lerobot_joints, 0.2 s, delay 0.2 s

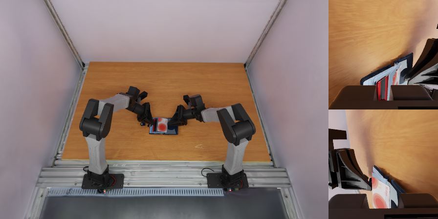R joints 21 113 53 10 -51 46, 295 -28 33, 9 87 -48, -3 -48 -88, 11. L joints -18 119 74 -33 47 -20, 300 66 28, -9 -74 -66, -3 -66 75, 0. Camera -141 14 947, 50 -1 -86, -1 -100 1
{"right_j1.pos": 21.3, "right_j2.pos": 113.0, "right_j3.pos": 53.3, "right_j4.pos": 9.8, "right_j5.pos": -51.4, "right_j6.pos": 45.7, "right_grip.pos": 14, "left_j1.pos": -17.9, "left_j2.pos": 118.7, "left_j3.pos": 73.5, "left_j4.pos": -32.5, "left_j5.pos": 47.3, "left_j6.pos": -19.5, "left_grip.pos": 0}

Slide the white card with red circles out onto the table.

{"right_j1.pos": 21.8, "right_j2.pos": 115.1, "right_j3.pos": 53.7, "right_j4.pos": 9.4, "right_j5.pos": -51.3, "right_j6.pos": 46.6, "right_grip.pos": 16, "left_j1.pos": -18.1, "left_j2.pos": 120.2, "left_j3.pos": 72.6, "left_j4.pos": -31.7, "left_j5.pos": 40.8, "left_j6.pos": -18.7, "left_grip.pos": 0}
